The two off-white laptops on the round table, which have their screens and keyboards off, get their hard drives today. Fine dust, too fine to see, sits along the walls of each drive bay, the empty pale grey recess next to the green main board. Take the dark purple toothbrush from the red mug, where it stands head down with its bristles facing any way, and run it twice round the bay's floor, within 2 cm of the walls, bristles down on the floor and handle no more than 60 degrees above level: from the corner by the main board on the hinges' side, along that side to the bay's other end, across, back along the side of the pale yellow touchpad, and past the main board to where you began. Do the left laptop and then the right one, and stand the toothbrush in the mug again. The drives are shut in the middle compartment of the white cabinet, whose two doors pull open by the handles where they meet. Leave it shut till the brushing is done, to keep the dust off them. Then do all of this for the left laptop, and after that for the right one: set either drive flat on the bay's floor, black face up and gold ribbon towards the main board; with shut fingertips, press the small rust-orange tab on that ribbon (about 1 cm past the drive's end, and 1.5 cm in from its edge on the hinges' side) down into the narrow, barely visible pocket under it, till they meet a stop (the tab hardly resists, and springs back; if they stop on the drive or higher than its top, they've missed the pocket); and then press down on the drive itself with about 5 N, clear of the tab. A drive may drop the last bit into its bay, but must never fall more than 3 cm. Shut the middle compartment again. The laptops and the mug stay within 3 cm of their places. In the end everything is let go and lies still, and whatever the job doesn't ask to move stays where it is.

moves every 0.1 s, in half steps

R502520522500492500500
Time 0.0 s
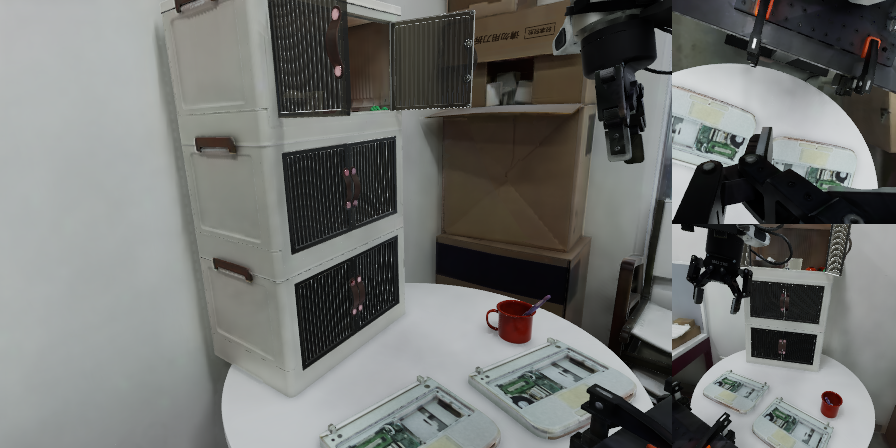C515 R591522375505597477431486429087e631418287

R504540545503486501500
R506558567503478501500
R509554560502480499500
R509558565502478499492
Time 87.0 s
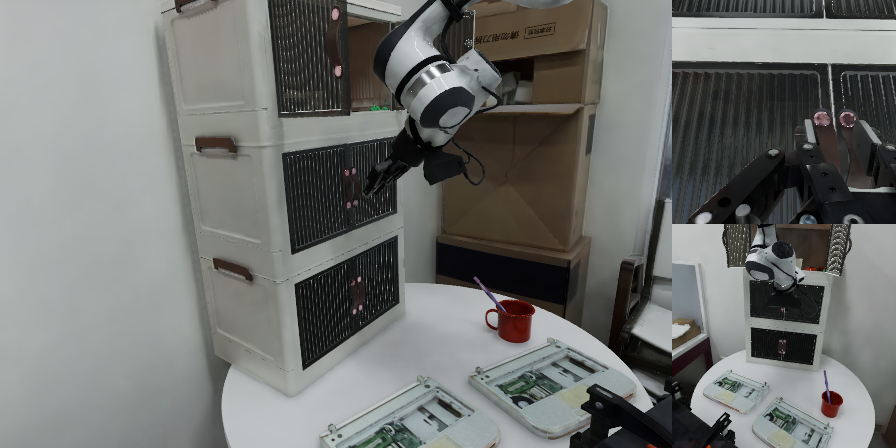C515 R518542474444569547436500423031e608439376

R502504499
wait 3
R495500510
R489500516
R481500523
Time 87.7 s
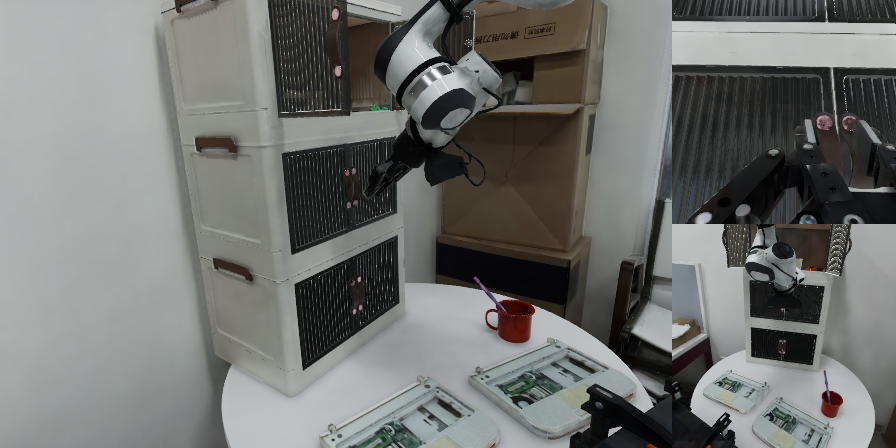C515 R519543474445569547435500424031e607440376

R472498527
R461496529
R459492528
R459492528
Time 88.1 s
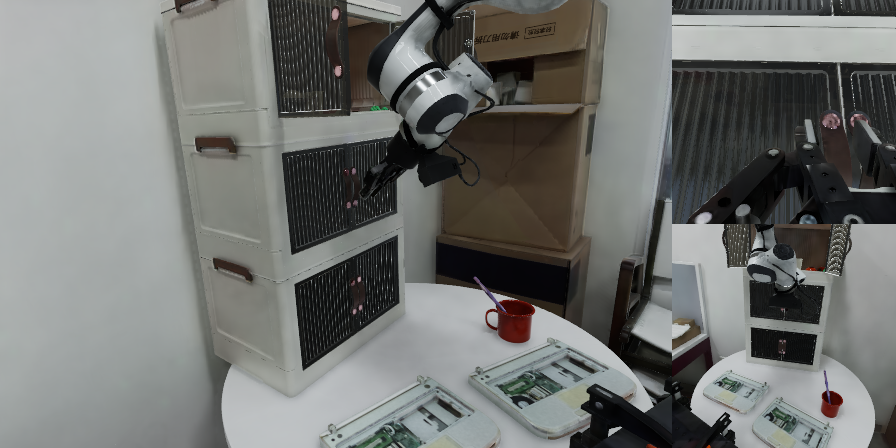C515 R516544477445569547435501424031e603440376

R459492528
R469492522
R474494516
R483494511
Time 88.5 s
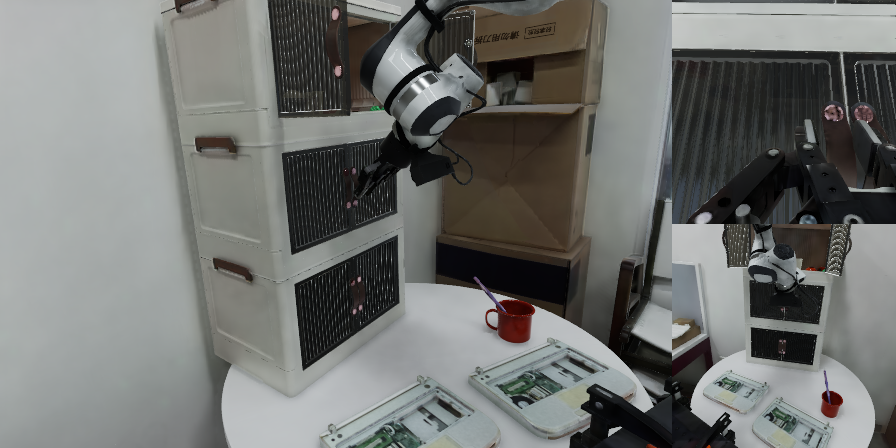C515 R513543479446569548435501424031e600441376

R482494509
R480494505500498504491
R479494504500498504491
R480494505500498504472
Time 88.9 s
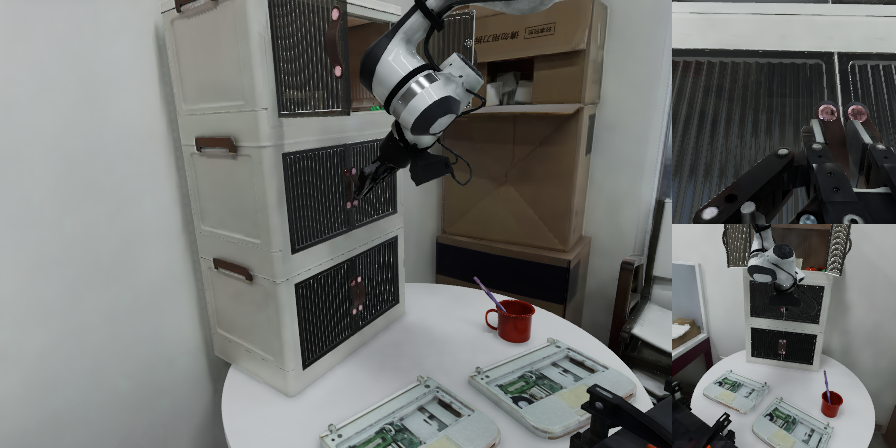C515 R513543478445569547436501423021e600441376

R485494509500500504478
R486494511500500504480
R486494511500500504480
R486494511500500504480
R486494511
R486494511
R486494511
R486494511
R497492502500494504490
R510492494499490503490
R533490482499478503490
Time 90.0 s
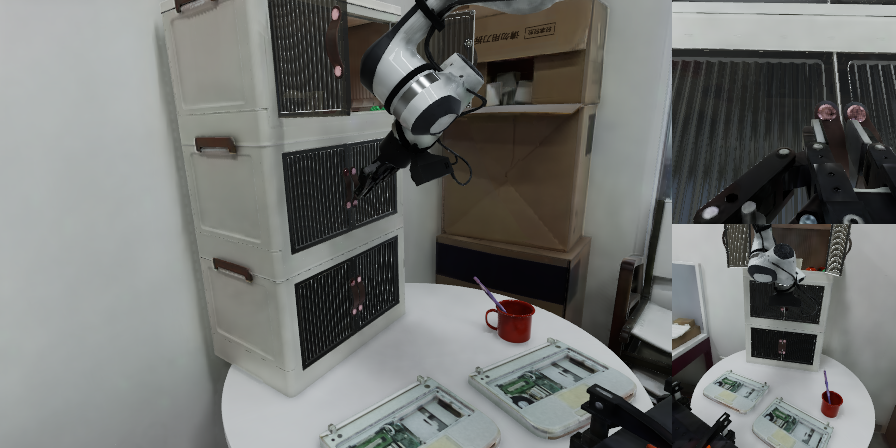C515 R513543478444569546437500423021e601440376

R557490470501468502490
R583490463500456500490
R605490456501452497490
R594490463501462494490
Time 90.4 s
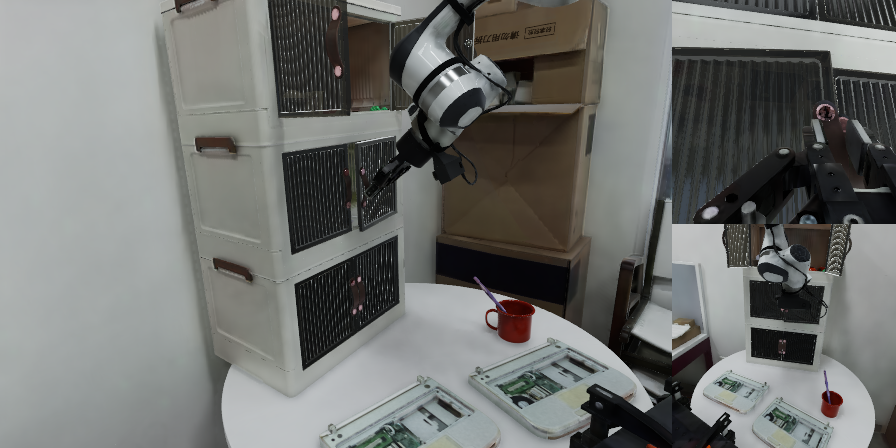C515 R519543474434568532454497411021e609438375

R603490469503464493490
R610488476503464493490
R594488482503472493490
R595488486503476493490
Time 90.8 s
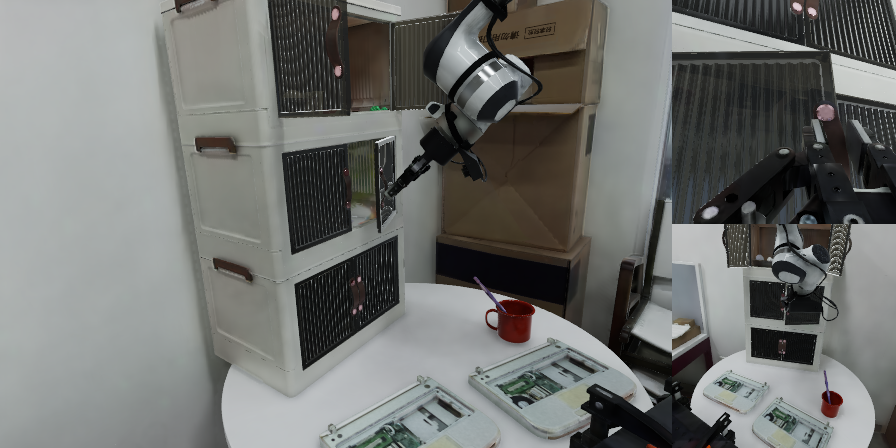C515 R529544471430568519471497404021e616436373

R591488491505480492490
R584488495505488492490
R576488498503494493490
R552490501504510495540
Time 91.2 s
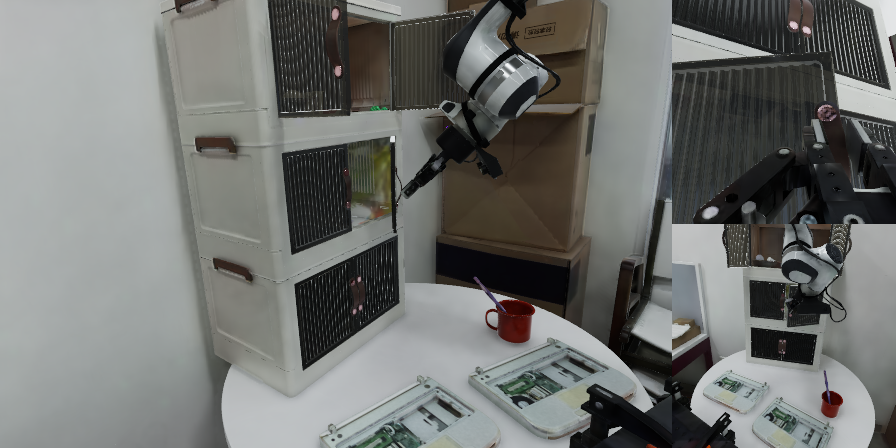C515 R537544470429569514478497403021e619435372

R534494505504524495540
R517496508504536495540
R501500502502542496540
R489500505501546494540
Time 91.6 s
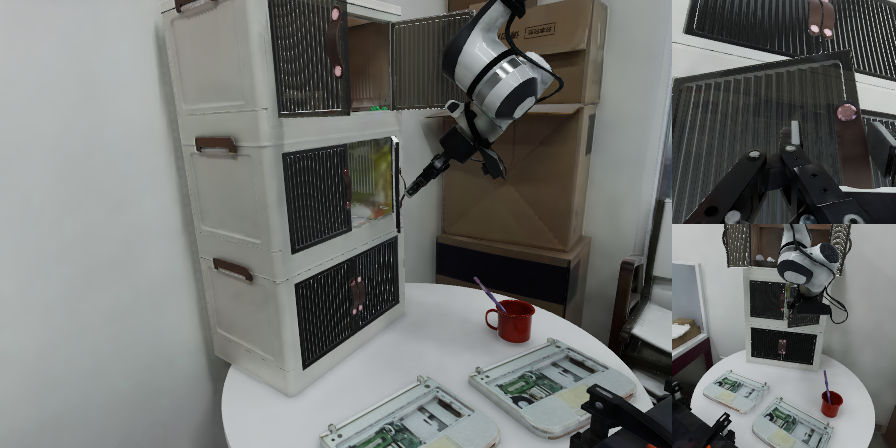C515 R539544474433569526463499407054e618435371

R483500506500550496532
R478502514500552496524
R476502518498552497514
R491506515499538498505
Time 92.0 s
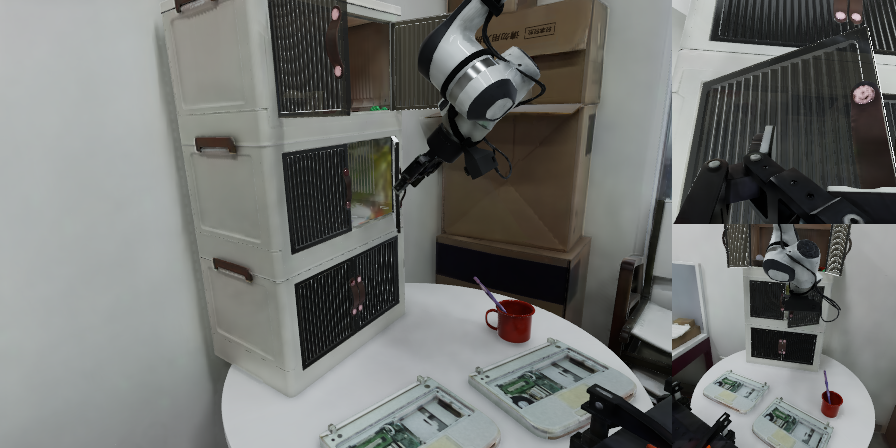C515 R535543477442570542442500419082e614434371

R504508514497524499500
R522508517498512501500
R536508520498508501500
R553508514
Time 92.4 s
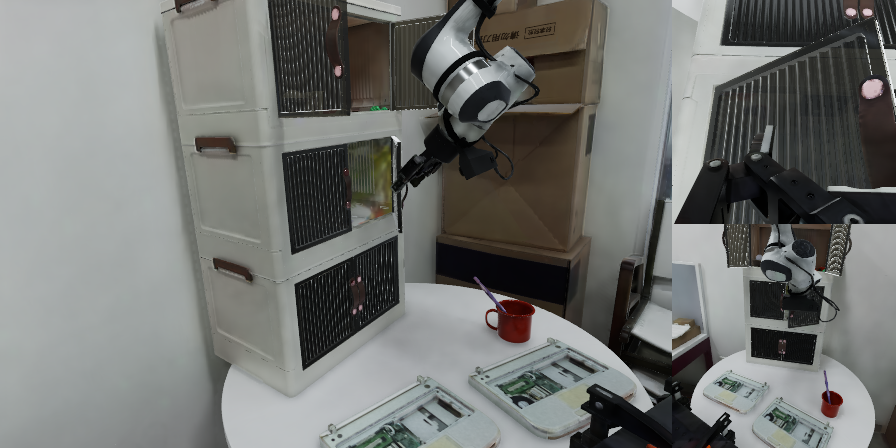C515 R537543479445571545437500423082e613435372

R566508508
R586506506
R598504503499500498500
R594500503
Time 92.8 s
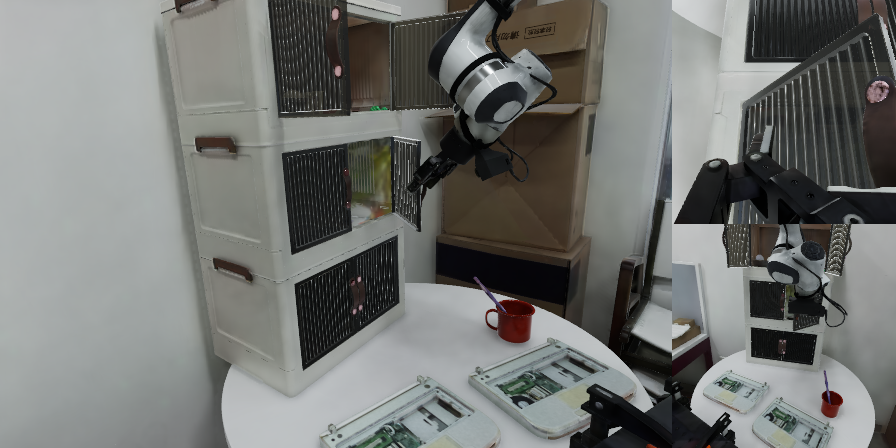C515 R547545481446571545435498424083e616435372

R596494511
R596492514
R587492515500496496500
R585492523500494496500
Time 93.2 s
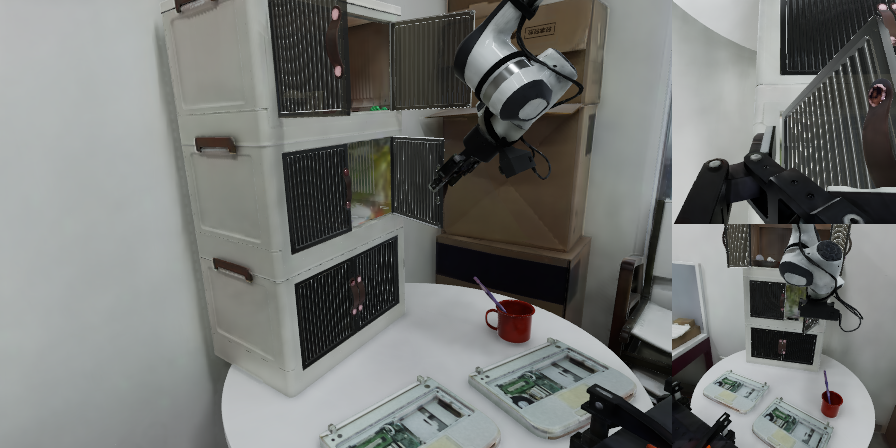C515 R560545486446571546434499425083e621435371

R583492528500494496500
R573494527
R566494530
R554496530
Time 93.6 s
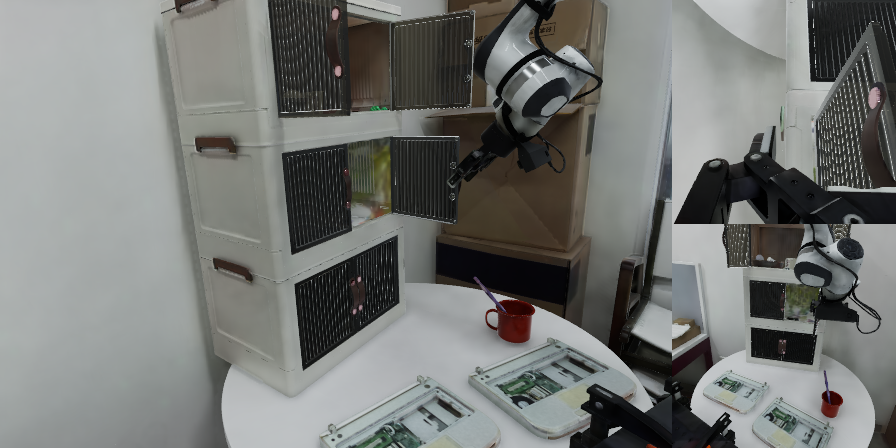C515 R571544492447572546435501424083e623435371

R544500529
R534504528
R522508520
R516510518
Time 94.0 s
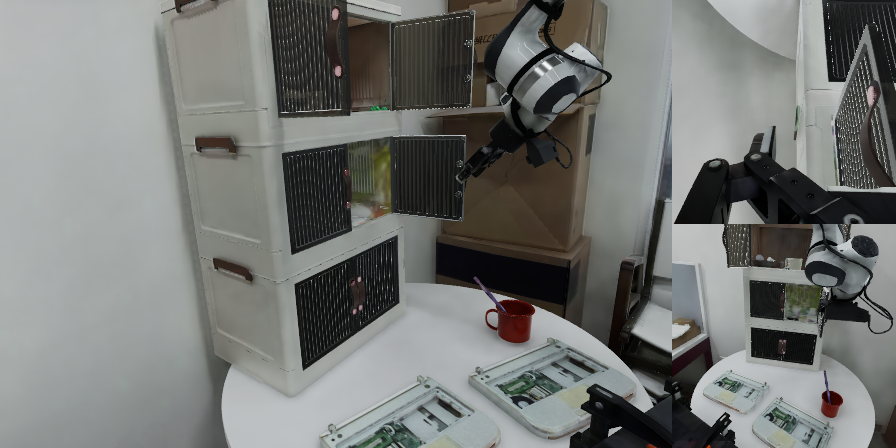C515 R577543496447572546435501424083e624436372

R511512514
R511510514
R510510513
R510510513
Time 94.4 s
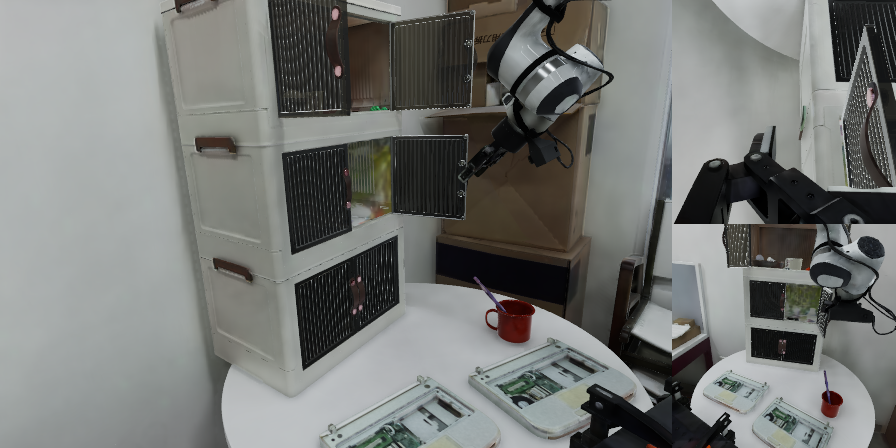C515 R579543499447572546435501424083e624438373

R510510513
R506510510
R504510507
R501510502
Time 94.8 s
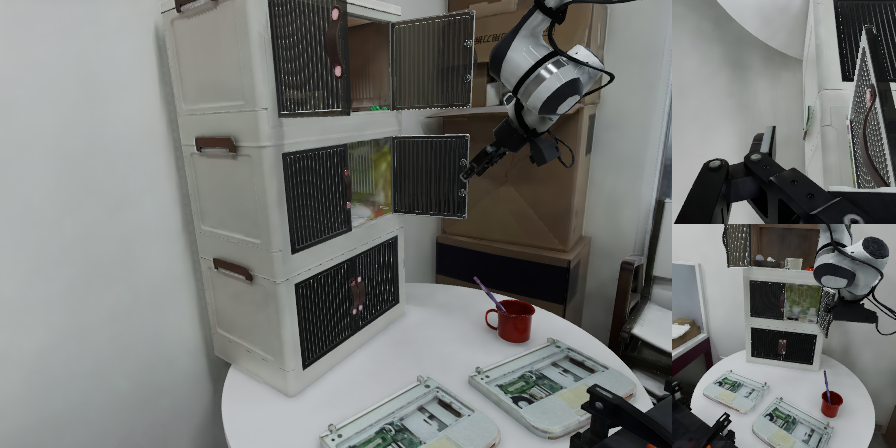C515 R580543501447571546435501424083e625439374

R499510498
R498510497
R498508497
R498508497
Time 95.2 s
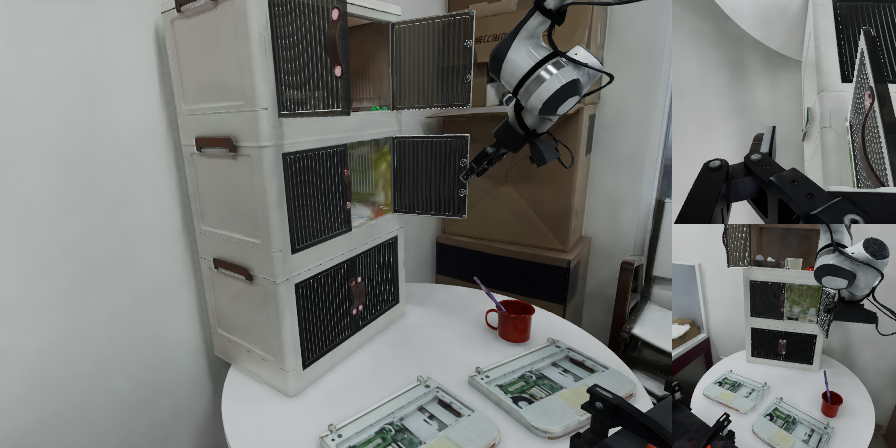C515 R580543500447572545436500423083e625439374

R499504498
hold
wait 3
R522500479
R543500459
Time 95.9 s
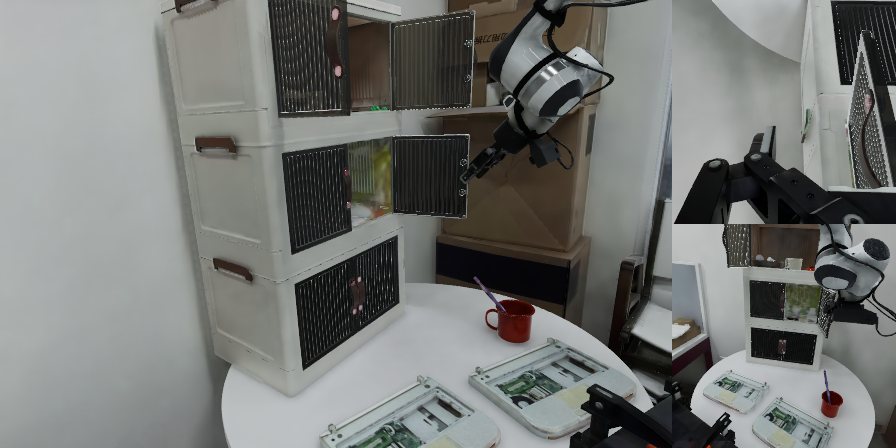C515 R581544500447572544436500423083e625439374

R547490431498502497500
R544478404496502493500
R528468405497502492500
R500452397495502489493
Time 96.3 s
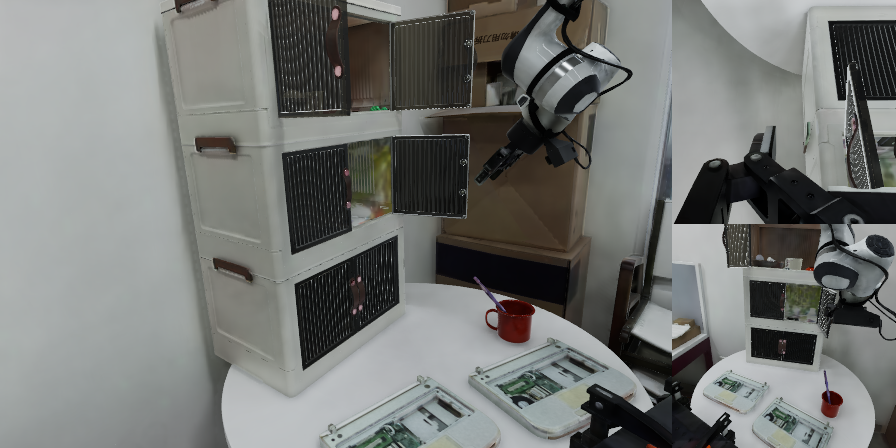C515 R587544494449574544434500424081e626435370

R480446392495504484493
R469442385493508481495
R475452403494508483500
R477458402494510478494
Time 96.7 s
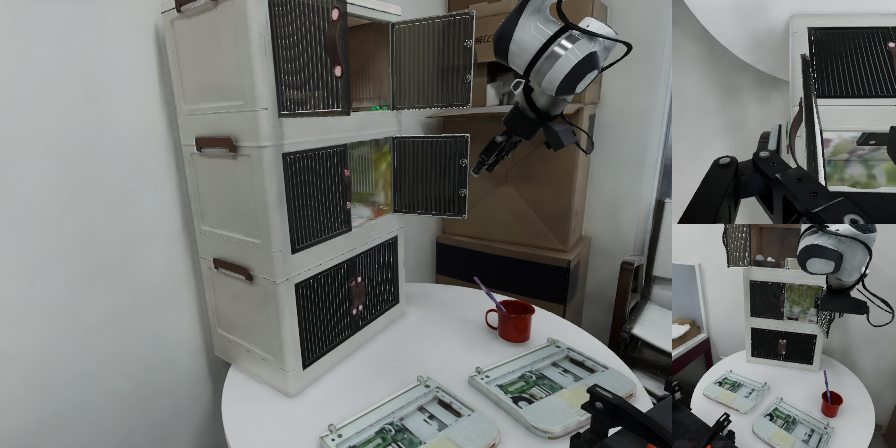C515 R581537483453578541434500425074e620426360

R478466400491512475494
R478470396490514473500
R485474411494512478500
R475482414495512477491
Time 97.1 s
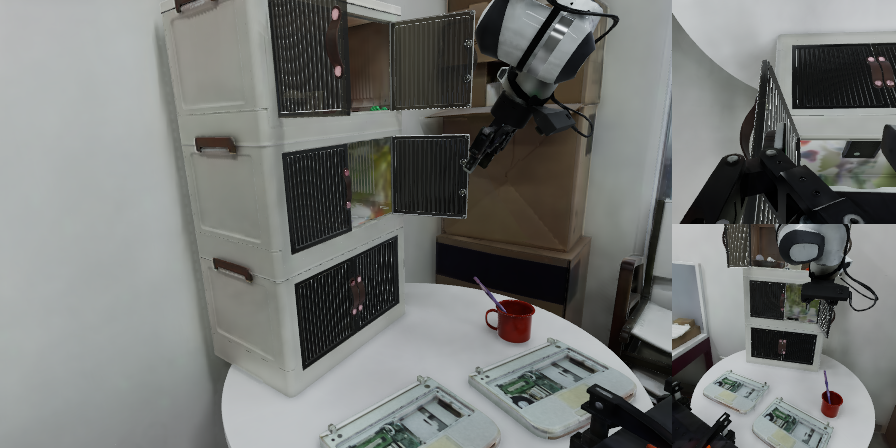C515 R574533473462584538431502428068e613420352

R469492416495512477491
R459502415494512475493
R467502428497510480500
R458512444500508486490
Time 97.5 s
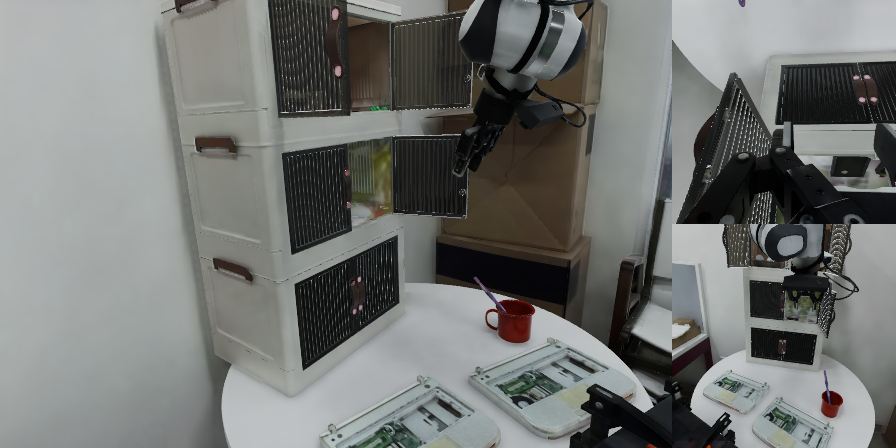C515 R566533464472589535429505430058e608418346

R455524457503506489491
R445536464504506491494
R454532472503504493500
R445538487504502500492
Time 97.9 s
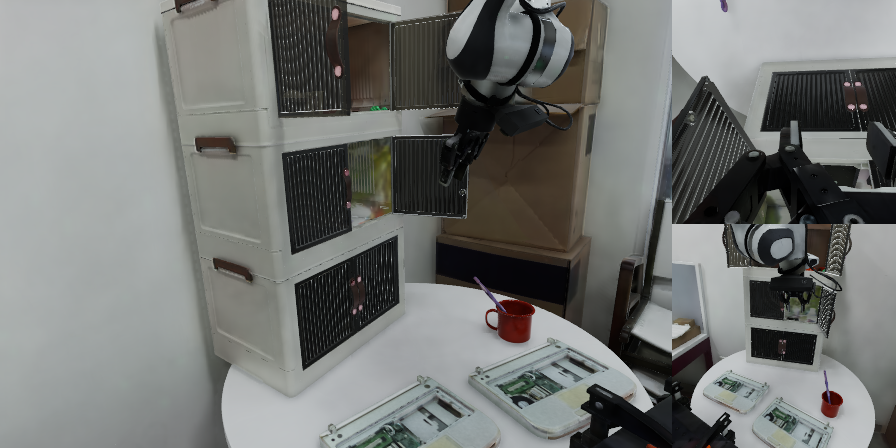C515 R558537459477591535428508431049e606418346

R439542500508500505492
R431548510509500506495
R441542511509498506500
R432538519509496511500
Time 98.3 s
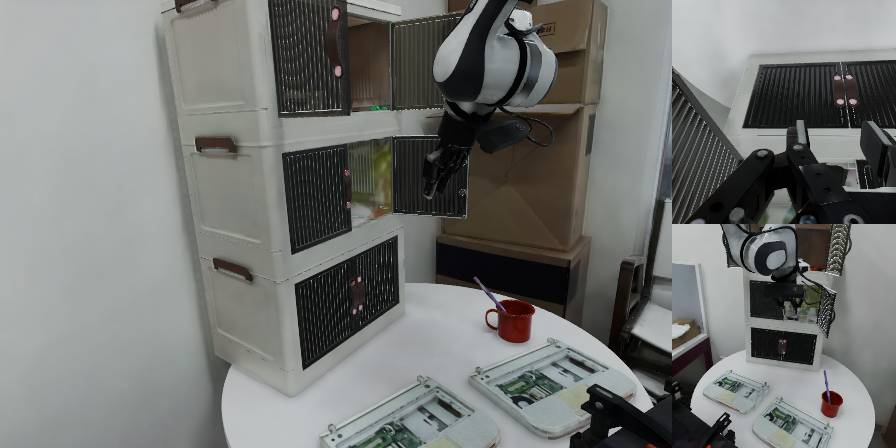C515 R549543459475589537428508431042e603421352

R425532527511496514500
R414528532514494519500
R427522526511494517500
R421514525513492520500
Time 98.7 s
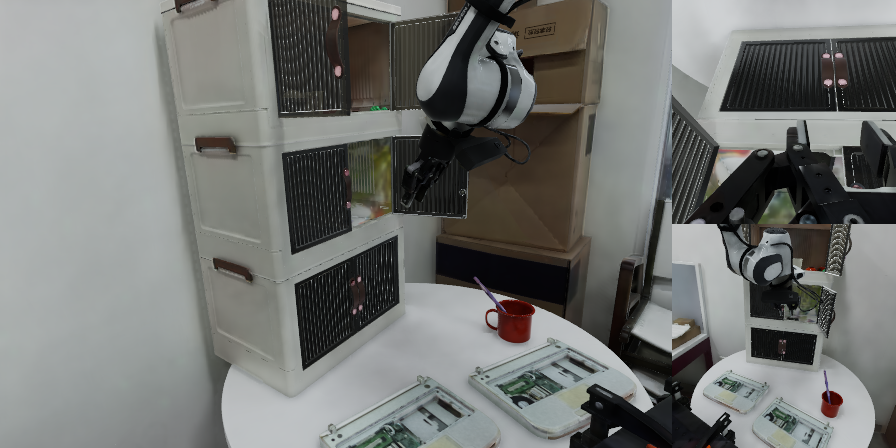C515 R537547461468586540429506430042e602425359

R420504531515492524500
R418496534517490527500
R432496530515492524500
R441490527514492522500
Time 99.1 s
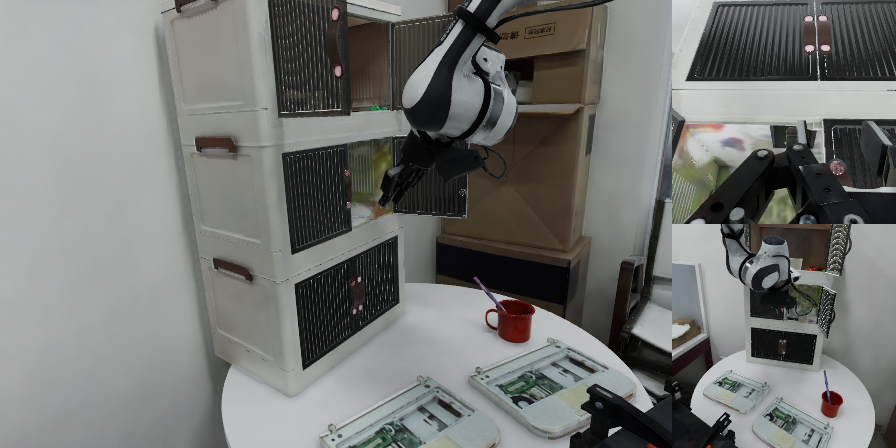C515 R526547464457580542432502427042e604431367

R449486524514494519500
R454480521513494518500
R461480517512494516500
R469482515511494514500
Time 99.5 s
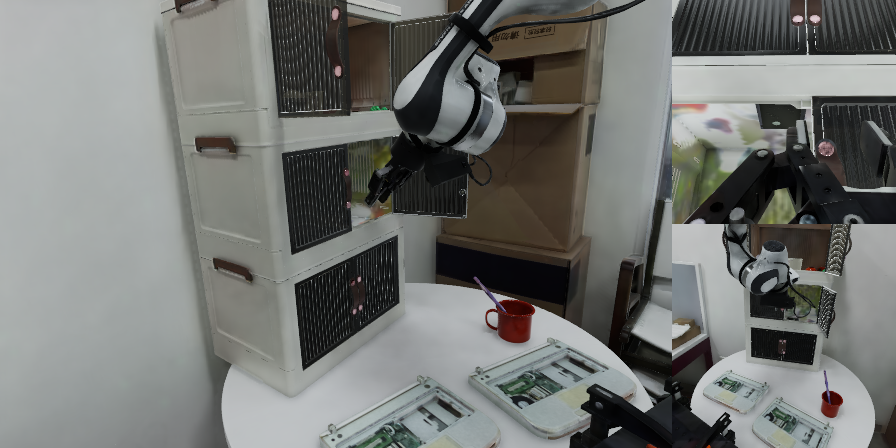C515 R519546466450575544433500425042e607435372

R475482513512496511500
R481484512511496510500
R481484512511496510500
R482482509510496508500
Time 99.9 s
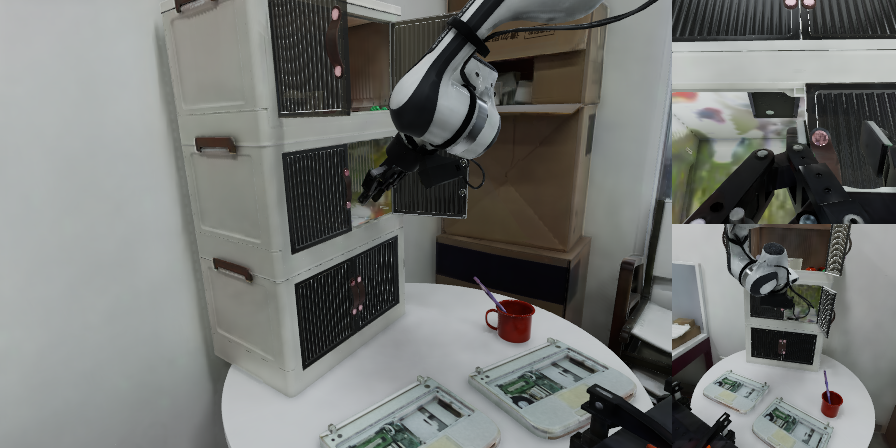C515 R515545467447572545434498425042e608437374

R483482511510496508500
R489484509510496505500
R494484509510496505500
R499486506509496504500
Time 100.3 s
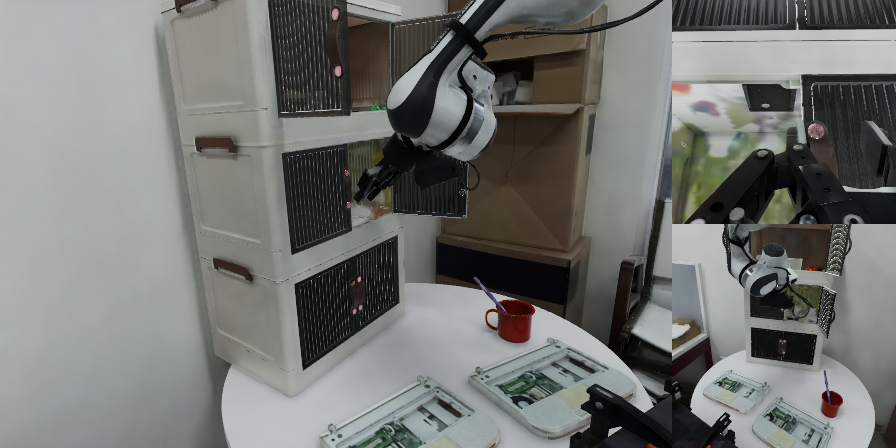C515 R513545468445571545435498424042e608439376

R500486504508498505500
R503486505507498503500
R503486505508498502500
R504490502506498501500
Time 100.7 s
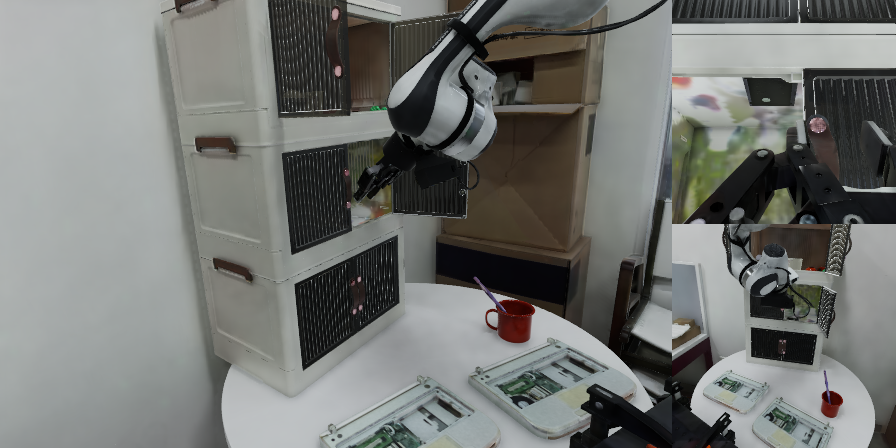C515 R513543469444569546436499424042e610439376

R503494498
R502500496
R501502494
R503502493
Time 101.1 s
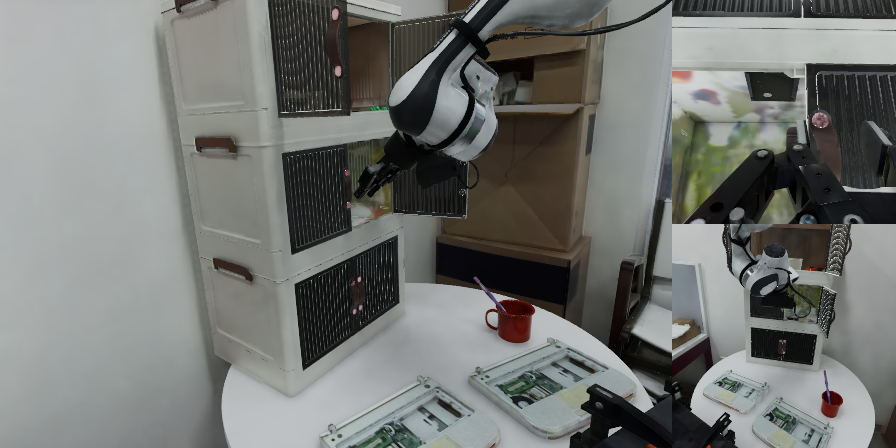C515 R513543469444568547436500423042e611440376

R501502494
R502500496
hold
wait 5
R494498506
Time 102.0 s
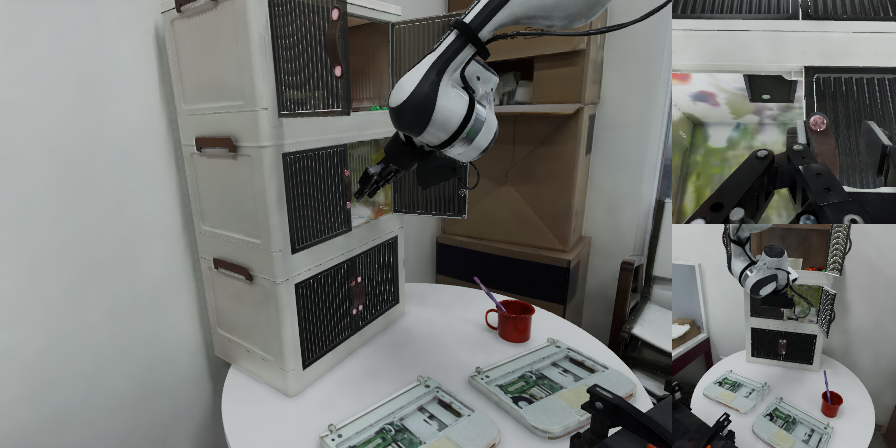C515 R513543468444568547436499423042e611440376

R489496512
R481496519
R473496524
R466498528
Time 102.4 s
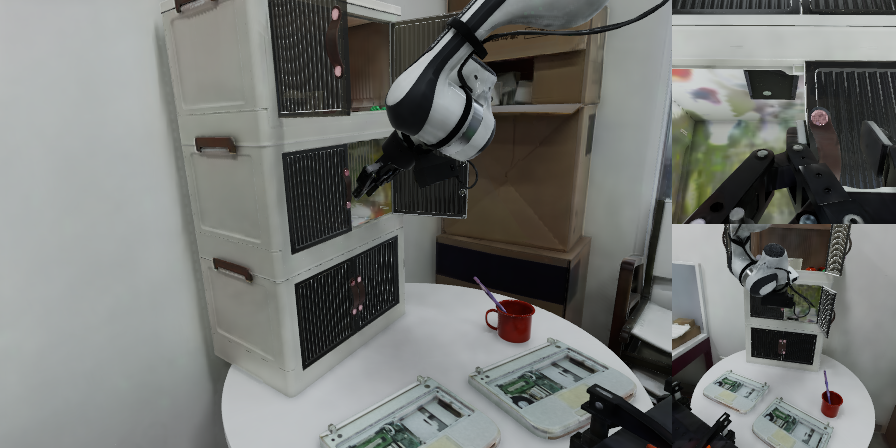C515 R512542470444568547435499424042e609440376

R462502530
R462506533
R462508533
R470510528
